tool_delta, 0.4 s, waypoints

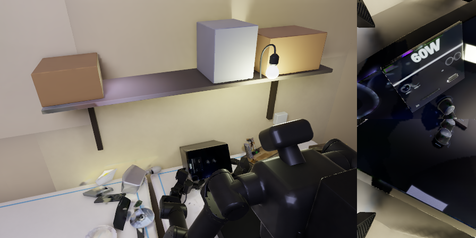R 201 988 1164, -76 23 61, 57 -22 79, 108. L 55 994 1137, 42 17 89, 87 20 -45, 108. Camera 1060, -2 48 87, 100 4 0

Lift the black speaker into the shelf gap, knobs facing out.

R502492505502499502500 L501505502499500499500
